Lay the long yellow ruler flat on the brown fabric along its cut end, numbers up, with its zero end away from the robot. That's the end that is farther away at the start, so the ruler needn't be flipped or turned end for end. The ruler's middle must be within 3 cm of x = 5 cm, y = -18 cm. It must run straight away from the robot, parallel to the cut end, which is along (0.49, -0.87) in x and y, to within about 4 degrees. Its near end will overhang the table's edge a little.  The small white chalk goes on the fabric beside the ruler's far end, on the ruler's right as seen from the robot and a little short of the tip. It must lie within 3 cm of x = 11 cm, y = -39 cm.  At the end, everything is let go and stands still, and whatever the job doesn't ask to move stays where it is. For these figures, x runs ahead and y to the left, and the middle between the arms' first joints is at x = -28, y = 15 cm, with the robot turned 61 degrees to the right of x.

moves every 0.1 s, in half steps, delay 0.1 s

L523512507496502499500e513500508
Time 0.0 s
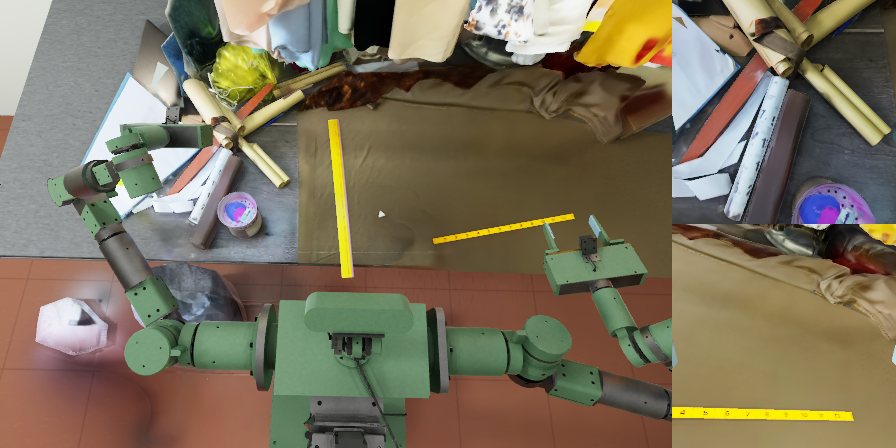C571 R630706324502541591596473510086e697711230 L420702377503582557600498498086e360700341

L586546523482506498500e550498534
L662596533463508496500e596502558
L720644526450506496500e639508573
L749680505447502499500e672518570
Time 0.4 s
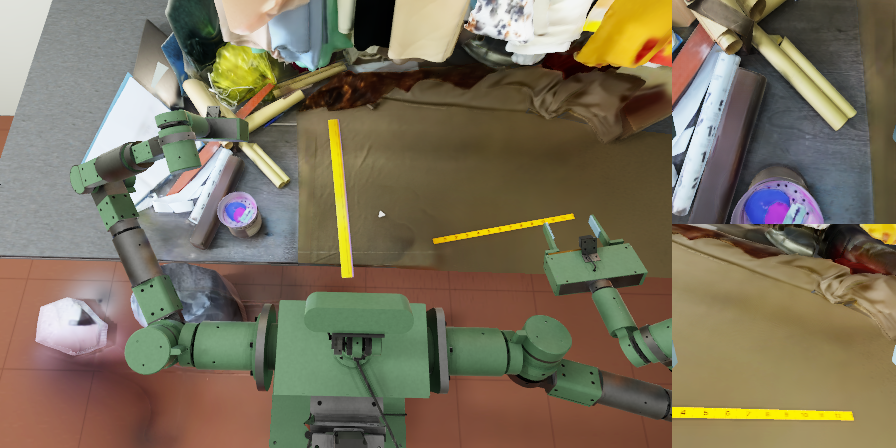C571 R630706324502541591596473510086e697711230 L444717383507592540600494496086e374701348

L749702480450496502500e689528558
L729704457458490508500e691534538
L689686447468488511500e675532518
L639646450480490509500e638528501
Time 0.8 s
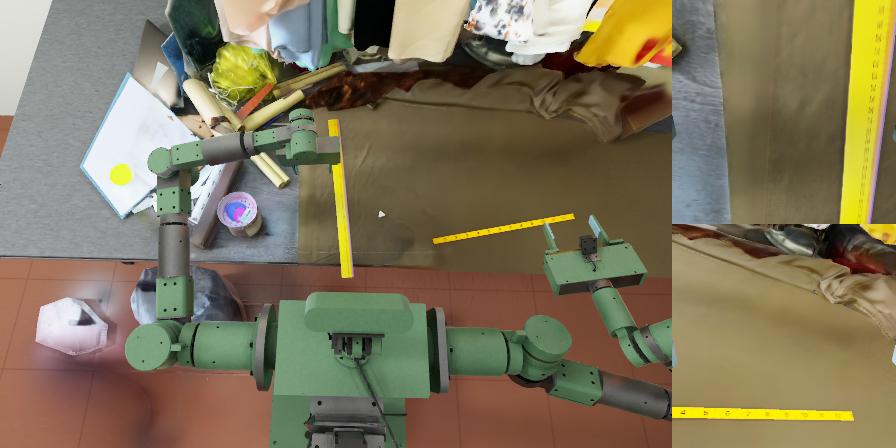C571 R630706324502541591596473510086e697711230 L493759378503600506600497504086e409706359

L580586468491494505500e583518497
L531530487e533504497
L508502497
L503498501
